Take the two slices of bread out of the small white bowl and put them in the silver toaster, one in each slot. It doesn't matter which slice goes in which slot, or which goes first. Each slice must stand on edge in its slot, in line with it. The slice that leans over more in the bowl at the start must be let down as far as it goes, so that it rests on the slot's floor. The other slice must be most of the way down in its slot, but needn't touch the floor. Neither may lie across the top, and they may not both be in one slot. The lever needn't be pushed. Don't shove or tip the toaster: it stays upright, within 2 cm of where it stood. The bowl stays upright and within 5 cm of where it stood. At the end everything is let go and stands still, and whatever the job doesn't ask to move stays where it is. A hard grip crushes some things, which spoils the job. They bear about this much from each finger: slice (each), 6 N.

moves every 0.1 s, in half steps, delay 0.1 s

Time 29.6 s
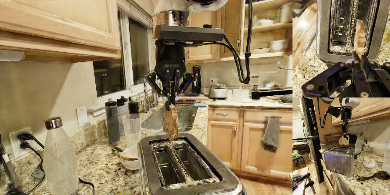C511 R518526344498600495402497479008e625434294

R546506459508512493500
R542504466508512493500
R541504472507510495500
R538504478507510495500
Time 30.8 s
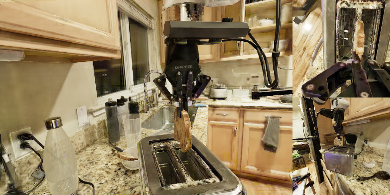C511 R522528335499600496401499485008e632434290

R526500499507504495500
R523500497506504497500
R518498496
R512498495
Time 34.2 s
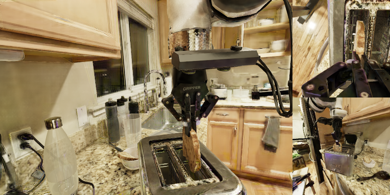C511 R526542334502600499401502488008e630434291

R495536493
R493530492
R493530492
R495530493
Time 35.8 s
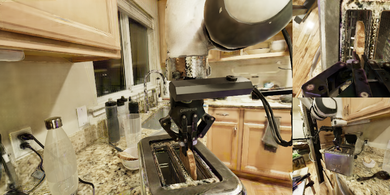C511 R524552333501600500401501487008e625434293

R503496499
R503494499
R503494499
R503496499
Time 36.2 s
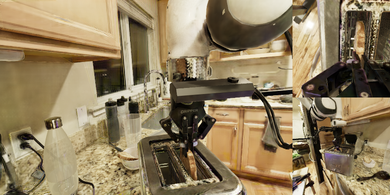C511 R524552333501600500401501487008e625434293

hold
hold
hold
hold
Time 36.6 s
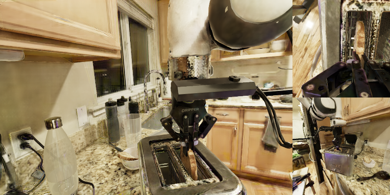C511 R525551333501600500401501488008e626434292

hold
R500506500
R500512500
R500514500
R497518501
R495520502
R495520502
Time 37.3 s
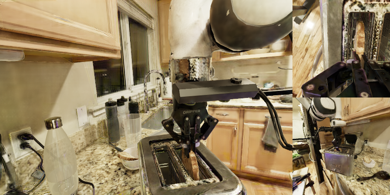C511 R526552333501600500401501488008e626434292

R494522503
R492526502
R492524502
R494526503
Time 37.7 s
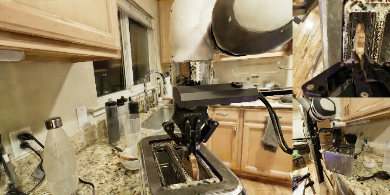C511 R526554333500600500401500488008e625434293

R494528503
R494524503
R494526503
R494528503
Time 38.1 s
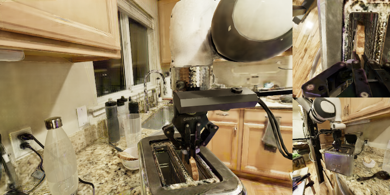C511 R526557333500600500401500488008e624434293

R494524503
R494520503
R494516503
R494512503
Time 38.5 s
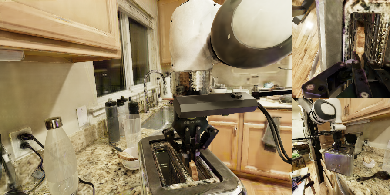C511 R526559333501600500401501488008e622434294

R495510502
R495506502
R496502503
R496498503
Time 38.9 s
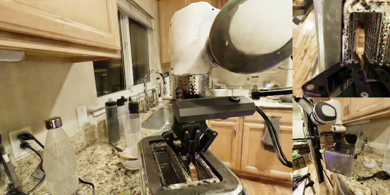C511 R525560333501600500401501488008e621434294

R496496503
R496496503
R497496501
hold
hold
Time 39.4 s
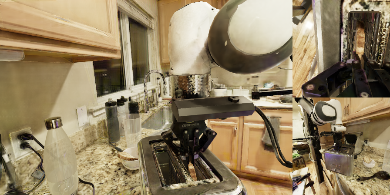C511 R525560333500600500401500488008e621434295

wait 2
R502500501498500499505
R502500501498500499505
R502500501498500499505
hold
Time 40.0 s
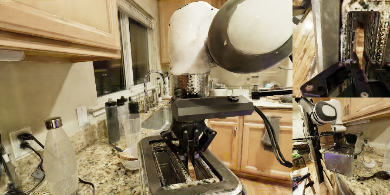C511 R525560333500600500401500488013e621434295

hold
hold
hold
hold
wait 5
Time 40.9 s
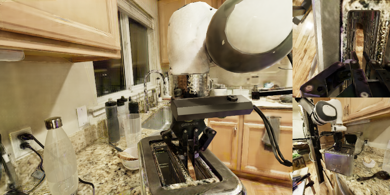C511 R525560333501600499401501488013e621434295

hold
R501490498
R501478498
R501468498
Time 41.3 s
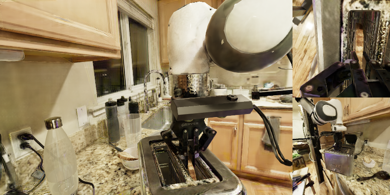C511 R525559333501600499401501488013e621434295

R501460498
R501454498
R501450498
R502460497
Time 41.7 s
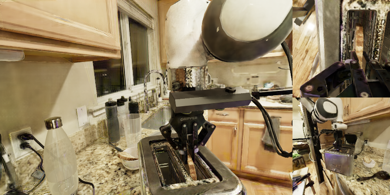C511 R525556333502600498401502488013e622434294

R502472497
R505484496
R506492497
R506494497
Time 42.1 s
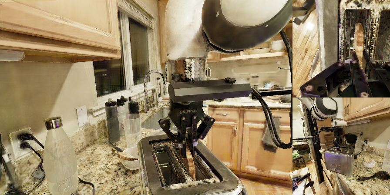C511 R524552333501600499401501488013e624434293

R505494496
R505494496
R505494496
R505496496
R505500496
R505502496
